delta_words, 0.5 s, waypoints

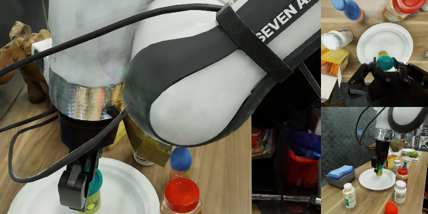R -104 462 368, -16 99 2, -16 0 -99, 52. Camera 529, 0 65 76, 100 0 0

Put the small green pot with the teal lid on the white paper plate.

R left 5 down 28 away 1 tipaway 0 close 40
